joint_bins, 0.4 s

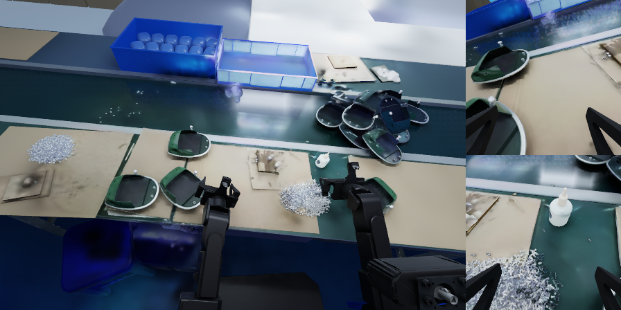R joints -2 5 -1 -108 -6 0 58, 444 -228 94, 79 1 -61, 1 -100 -1, 99. L joints -4 -11 -6 106 -6 -4 -33, 443 213 93, 93 -3 -36, -15 -95 -29, 99. Camera 91 206 775, 57 -6 -82, -5 -100 5

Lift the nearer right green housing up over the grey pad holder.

131 137 133 129 125 147 112 167 124 129 142 135 155 130 118 165
